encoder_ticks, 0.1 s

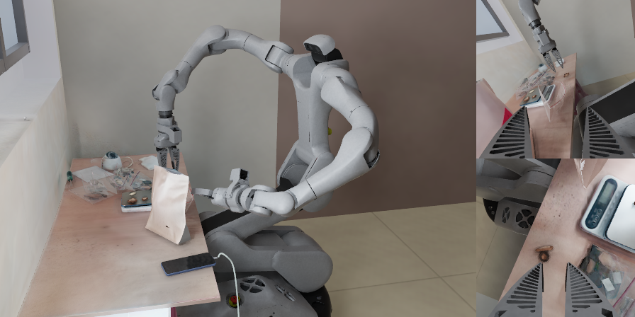R joints 37 -50 -150 -99 31 -12 52, 234 -299 62, 0 6 -100, 97 25 1, 43. L joints 57 74 60 -90 -33 -43 -41, 196 106 118, 22 -92 -32, -89 -5 -46, 103. Base. Camera 664 1619 834, -34 -88 -34, -93 36 0
2467,1477,344,927,2401,1908,2635,43,2697,2892,2733,1029,1670,1562,1585,103,0,0,2048

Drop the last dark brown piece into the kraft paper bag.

2470,1469,331,929,2375,1937,2638,44,2697,2892,2733,1029,1670,1562,1585,104,0,0,2048
